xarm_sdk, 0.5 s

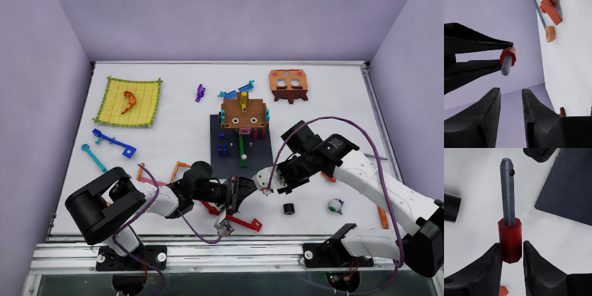R 187 -141 132, 4 40 -92, 89 40 21, 16. L 167 -58 129, -11 -97 -21, 16 19 -97, 20. Camera -164 54 954, 49 -2 -87, -2 -100 1
right.set_servo_cartesian([186.7, -140.9, 132.0, 166.9, -19.8, 118.7])
right.set_gripper_position(170)
left.set_servo_cartesian([166.9, -57.8, 129.2, -102.0, 8.0, 172.1])
left.set_gripper_position(203)

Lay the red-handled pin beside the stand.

right.set_servo_cartesian([215.2, -227.8, 184.2, 177.5, -17.1, 75.9])
right.set_gripper_position(0)
left.set_servo_cartesian([166.9, -57.8, 129.2, -102.1, 8.1, 172.1])
left.set_gripper_position(193)
